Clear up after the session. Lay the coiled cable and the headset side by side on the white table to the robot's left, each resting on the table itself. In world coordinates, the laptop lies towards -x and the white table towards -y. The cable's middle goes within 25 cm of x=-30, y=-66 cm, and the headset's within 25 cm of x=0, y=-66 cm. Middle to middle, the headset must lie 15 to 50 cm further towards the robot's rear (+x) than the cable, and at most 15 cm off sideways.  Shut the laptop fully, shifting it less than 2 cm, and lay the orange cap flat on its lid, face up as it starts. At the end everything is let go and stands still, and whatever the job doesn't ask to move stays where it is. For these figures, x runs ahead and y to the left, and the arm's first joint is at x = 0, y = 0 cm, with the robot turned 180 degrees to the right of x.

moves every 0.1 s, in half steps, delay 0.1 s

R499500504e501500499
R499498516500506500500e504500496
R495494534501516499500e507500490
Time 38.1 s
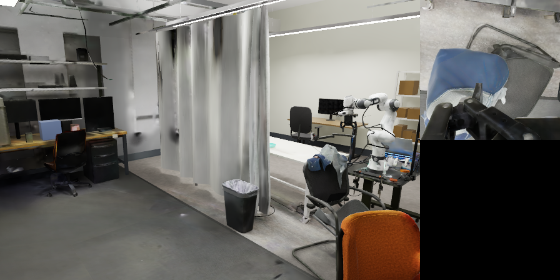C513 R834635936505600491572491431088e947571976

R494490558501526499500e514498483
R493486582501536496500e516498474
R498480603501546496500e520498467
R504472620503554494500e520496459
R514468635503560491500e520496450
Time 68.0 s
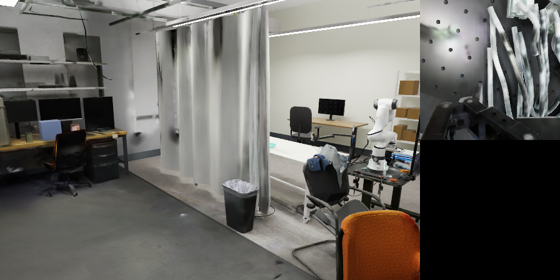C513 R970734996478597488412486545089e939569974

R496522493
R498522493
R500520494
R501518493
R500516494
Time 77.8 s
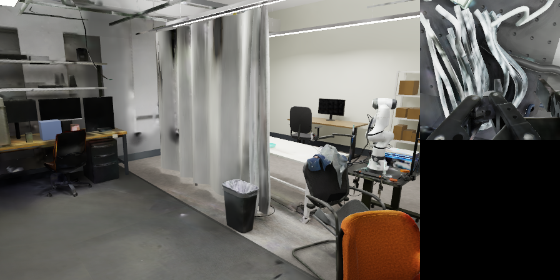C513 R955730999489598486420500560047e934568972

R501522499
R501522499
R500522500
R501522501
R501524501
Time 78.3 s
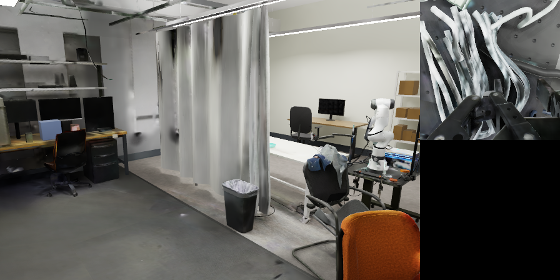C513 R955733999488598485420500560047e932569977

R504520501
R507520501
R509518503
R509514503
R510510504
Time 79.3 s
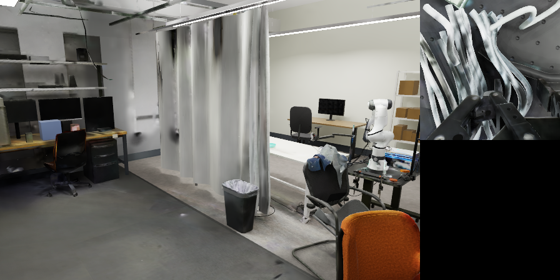C513 R954737999489598485420501560047e930571983

R504502501
hold
hold
hold
hold
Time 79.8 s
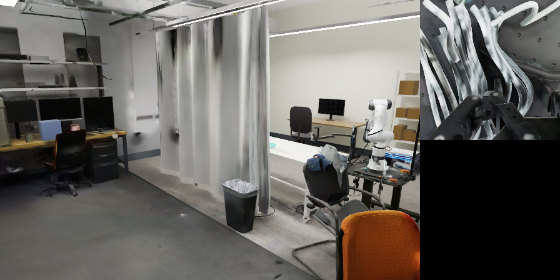C513 R955737999490598484420501560047e930571984

R500500500500500500460
R500500500500500500460
R500500500500500500460
R500500500501500501466
R500500500500500500467
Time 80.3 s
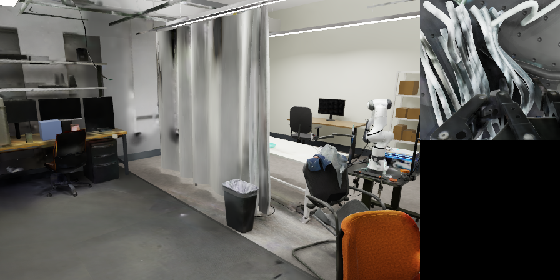C513 R955737999490598484420501560033e930571984

R500500500500500500467
R500500500500500500468
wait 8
R500490500
R500480500
R500470503
R496460504
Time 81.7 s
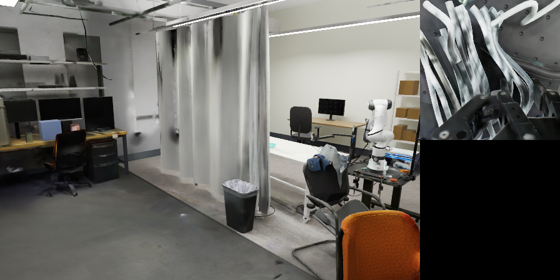C513 R956737999491598484419502559033e930571983

R490450513
R489444520504502504490
R488452521507502504490
R488462519507502504490
R488472516506502503490
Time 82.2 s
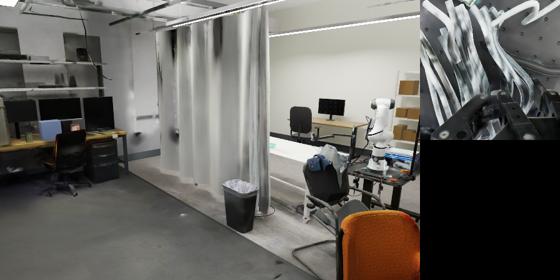C513 R956732999491598483419503559033e933569976

R490480513
R492482512
R493484510
R493486510
R493488507
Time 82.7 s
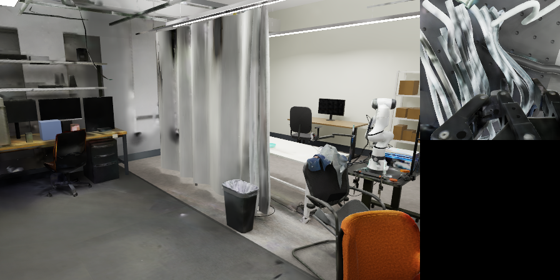C513 R956730999490598484420502559033e934568972

R496492504
hold
hold
hold
R500504497
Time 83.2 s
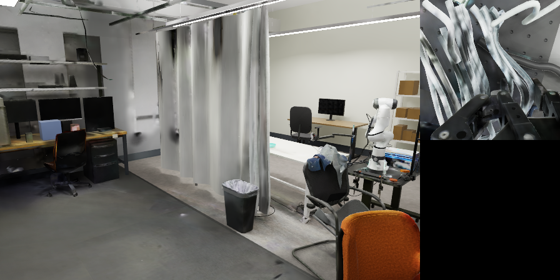C513 R955728999490598485420500560033e934567969

R500504497
R500504497
R501504499
R503504497
R503504497
R503504497
R503504497
R501504499
R501504499
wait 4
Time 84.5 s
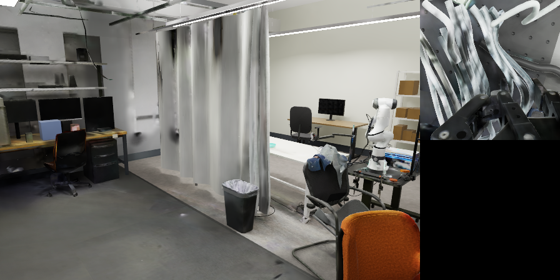C513 R955729999490598484420501560033e934567970

hold
hold
hold
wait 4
R499476504
R499452510
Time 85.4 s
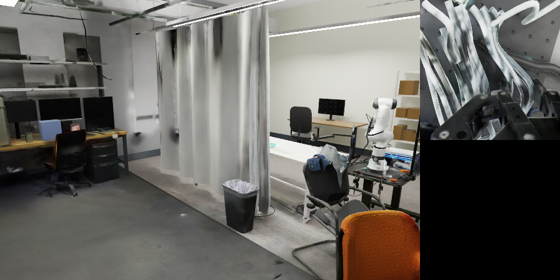C513 R955729999490598485420501560033e934567969

R498424523
R495400537
R493384557504504501490
R493376571506504500490
R495374581
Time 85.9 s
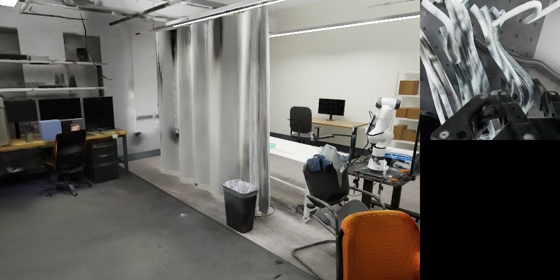C513 R952718999489598482419501559033e936566959

R499372588504502496490
R503382586504500496490
R499394574
R497428544
R496456518
